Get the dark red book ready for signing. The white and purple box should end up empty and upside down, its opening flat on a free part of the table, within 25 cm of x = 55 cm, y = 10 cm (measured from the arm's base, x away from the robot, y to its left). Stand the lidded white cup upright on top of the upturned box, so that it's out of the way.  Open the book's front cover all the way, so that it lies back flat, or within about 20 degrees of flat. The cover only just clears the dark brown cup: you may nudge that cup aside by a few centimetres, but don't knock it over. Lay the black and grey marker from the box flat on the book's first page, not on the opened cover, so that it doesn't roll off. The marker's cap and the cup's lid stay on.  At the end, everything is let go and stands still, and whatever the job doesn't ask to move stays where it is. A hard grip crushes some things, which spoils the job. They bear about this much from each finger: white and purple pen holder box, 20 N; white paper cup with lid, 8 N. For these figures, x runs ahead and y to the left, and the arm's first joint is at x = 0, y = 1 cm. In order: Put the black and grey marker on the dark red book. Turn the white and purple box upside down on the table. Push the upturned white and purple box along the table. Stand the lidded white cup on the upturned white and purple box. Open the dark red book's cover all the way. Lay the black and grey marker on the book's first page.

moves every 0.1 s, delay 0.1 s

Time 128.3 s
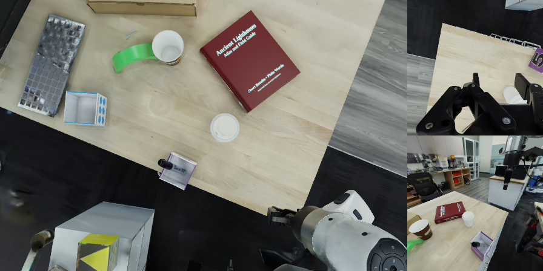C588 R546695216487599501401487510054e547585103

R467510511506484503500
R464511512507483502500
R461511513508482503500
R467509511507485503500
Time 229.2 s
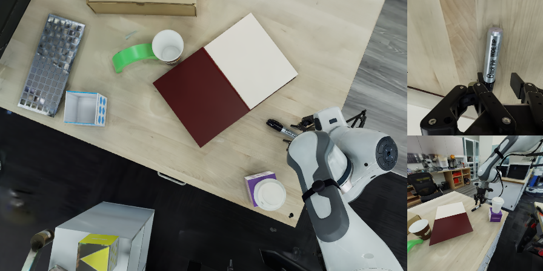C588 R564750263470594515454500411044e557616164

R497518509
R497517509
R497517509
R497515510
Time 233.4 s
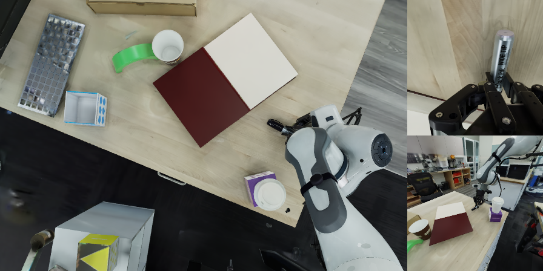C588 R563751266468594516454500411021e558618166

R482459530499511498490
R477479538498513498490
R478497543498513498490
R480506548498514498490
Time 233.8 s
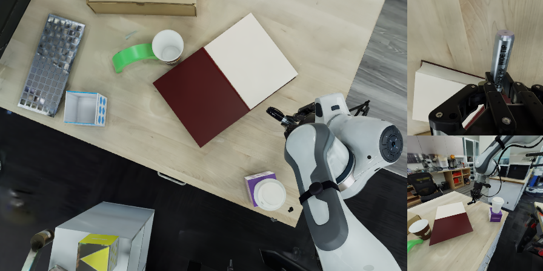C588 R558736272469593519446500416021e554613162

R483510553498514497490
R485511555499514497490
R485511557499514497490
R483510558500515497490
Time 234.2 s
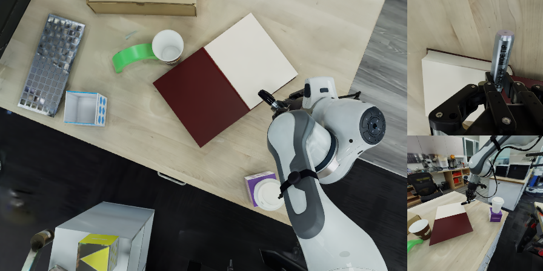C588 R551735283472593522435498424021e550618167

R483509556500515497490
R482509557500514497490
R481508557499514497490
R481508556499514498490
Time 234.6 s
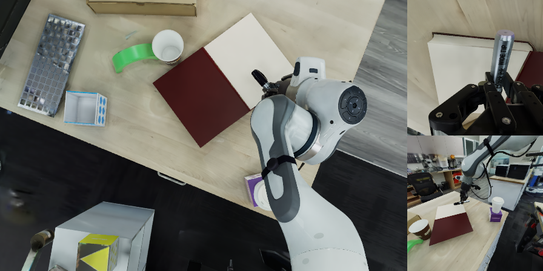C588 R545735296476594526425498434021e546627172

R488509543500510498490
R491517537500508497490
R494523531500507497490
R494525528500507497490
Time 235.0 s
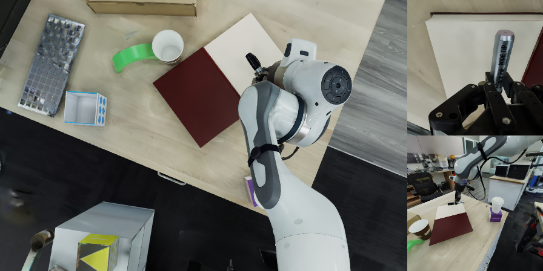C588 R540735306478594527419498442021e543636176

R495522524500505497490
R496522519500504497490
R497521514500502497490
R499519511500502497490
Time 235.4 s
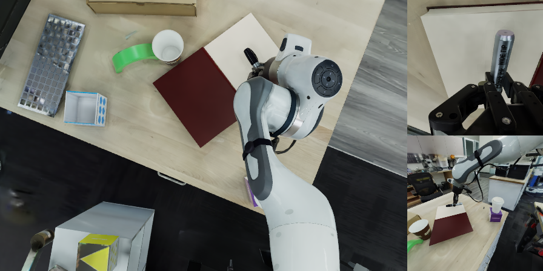C588 R539740310479594528417498445021e543643179

R499516509500502497490
R500515509500502497490
R500515509
R499514509
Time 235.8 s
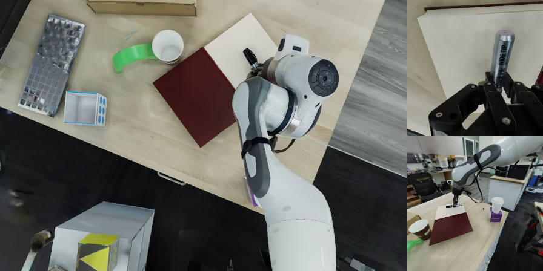C588 R539743311480594528416498445021e543646180

R499515509
R499516509
R500514508
R500512508
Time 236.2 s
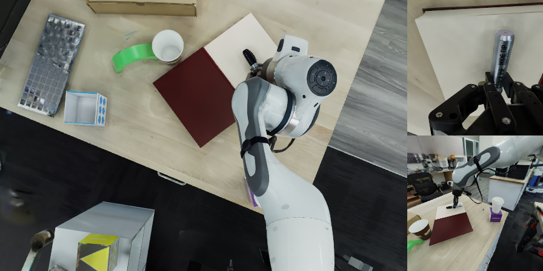C588 R539745311480594527416498445021e543647180

R500510509
R500508509502502498490
R500508509502502498490
R500507509
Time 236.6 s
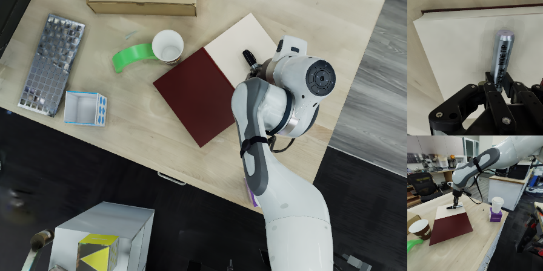C588 R539746311480594527416498446021e543648180

R499505508
R498501506
R498499503
hold
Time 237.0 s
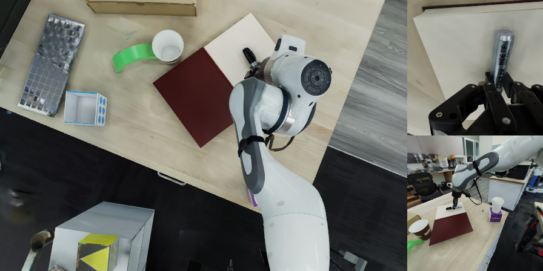C588 R539748313482594529415500447021e543651181

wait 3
R500499498
R500499498
R500499498
R500499498
R500499498
R500499498
R500499498
R500499498
R500499498
R500499498
R500499498
hold
R500499498499500500524
R500499499499499500524
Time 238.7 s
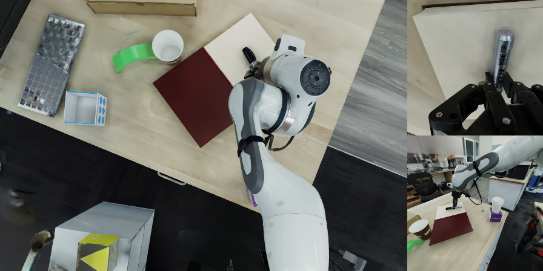C588 R539748313482594529415500447021e542651181

R500499500500499500524
R500500500500499500516
R500500499
hold
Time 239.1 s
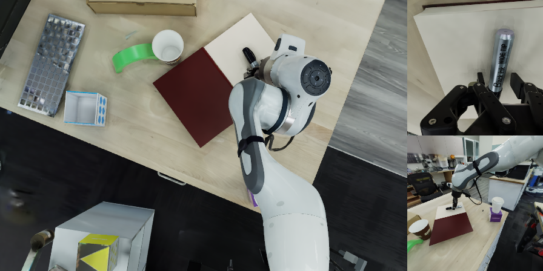C588 R539747313482594529415500447044e542651181

hold
hold
hold
hold
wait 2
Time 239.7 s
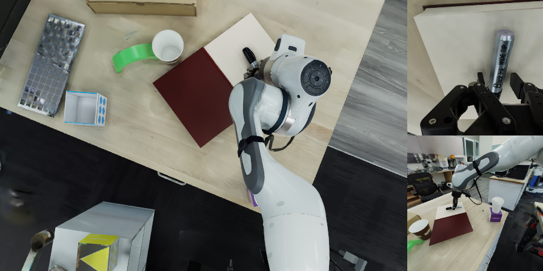C588 R539747313482594529416500446044e542650181

R501480497
R503460494
R510445490499500500540
R516437485499500500540
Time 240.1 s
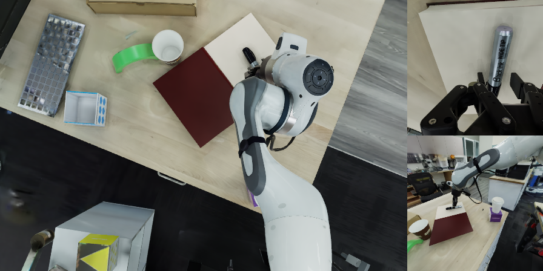C588 R539742313482594529416501446044e543647180

R528447481499501500540
R537461479499501500532
R539477480498501500519
R541483481498501500506
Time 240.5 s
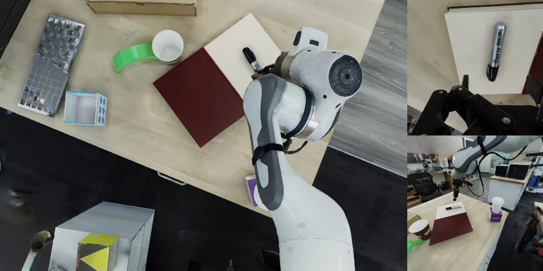C588 R546725309482594529416500446085e544634176

R542484483
R538484486
R539481486
R538479486
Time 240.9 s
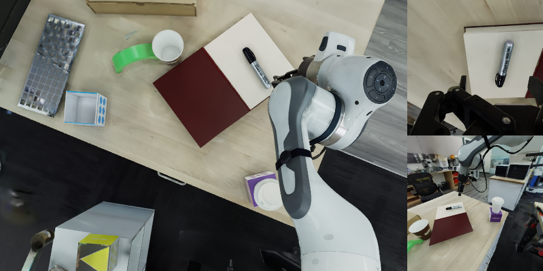C588 R558720304482594528416500446088e548628173

R536479487
R526485491
R522487493
R518490495
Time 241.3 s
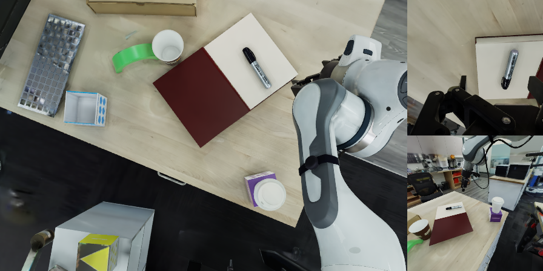C588 R568714300482594528416500446088e552623170

R518491496
R517492496
R516492497
R514493498
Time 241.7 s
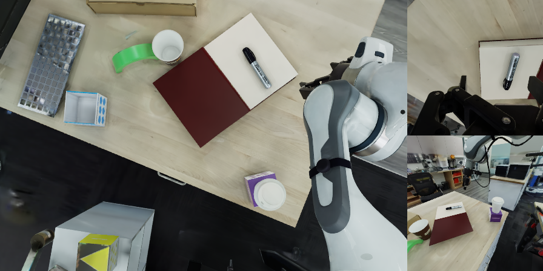C588 R572712299482594528416500446088e553621169

R513493499
R512493499
R512494499
R511494499
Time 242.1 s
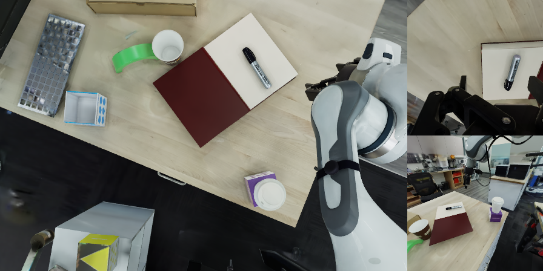C588 R575711298482594528416500446088e554620168

R508496500
R506497501
R505498502
R504498502
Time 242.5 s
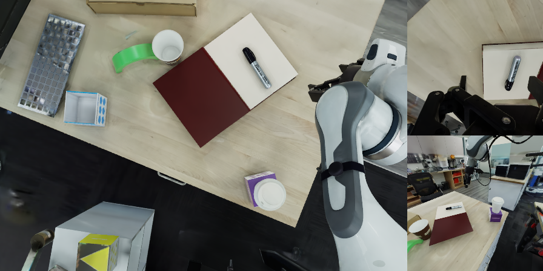C588 R576710297482594528416500446088e555620167

R504498502
R504498503
R503498503
R501498503
R499499503
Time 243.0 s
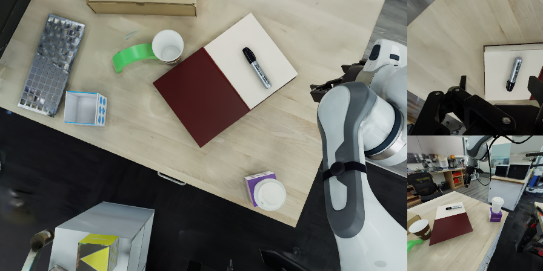C588 R577710297482594528416500447088e555620167

R498499503
R499499503
R499500503
R500500503
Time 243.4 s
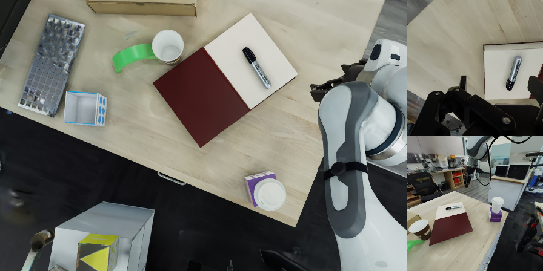C588 R577710297482594528415500447088e555620167

R500501502
R501502502
R501502501
R501502501
R501502501
R501502501
R501502501
R500502502
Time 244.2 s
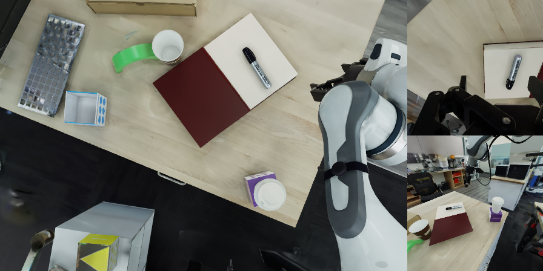C588 R577709297482594528415499447088e555620167

R500501502
hold
hold
hold
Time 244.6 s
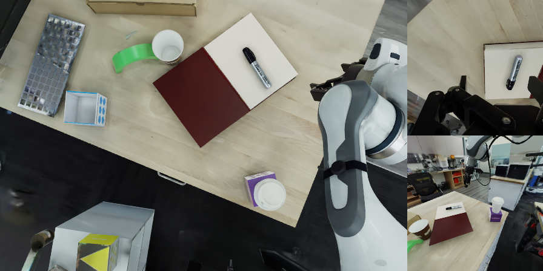C588 R577710298482594528416500446088e555620168

hold
hold
hold
hold
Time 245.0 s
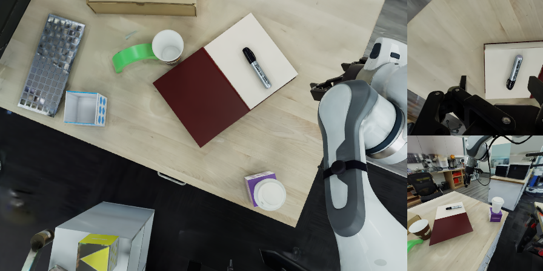C588 R577710298482594528416500446088e555620168

hold
hold
hold
hold
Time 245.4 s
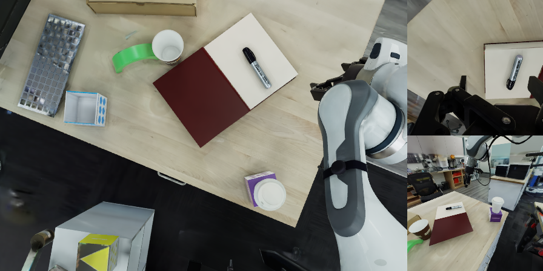C588 R577710298482594528416500446088e555620168

hold
hold
hold
hold
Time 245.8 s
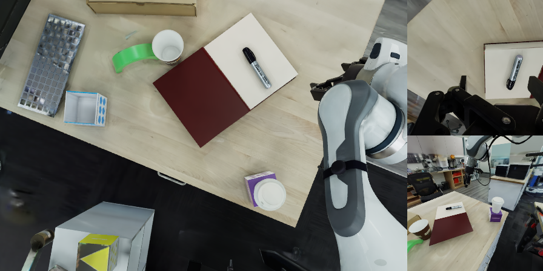C588 R577710298482594528416500446088e555620168

done
